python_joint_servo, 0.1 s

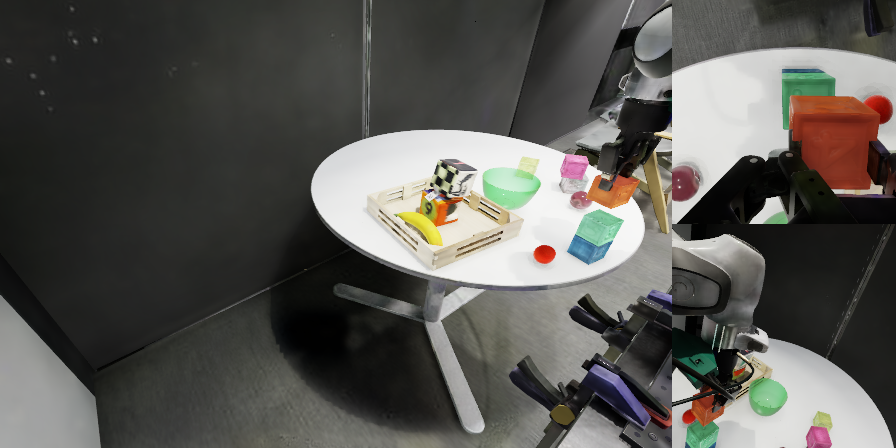R joints -18 -1 -18 -144 -2 140 -22, 365 -262 189, -4 2 -100, 23 97 1, 48. Camera 215 545 525, 67 -47 -57, -59 -81 -4
arm.servo_j([-0.311, -0.013, -0.316, -2.512, -0.027, 2.444, -0.382])
arm.gripper.move(0.048)

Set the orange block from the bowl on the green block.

arm.servo_j([-0.321, -0.035, -0.325, -2.570, -0.043, 2.532, -0.416])
arm.gripper.move(0.008)
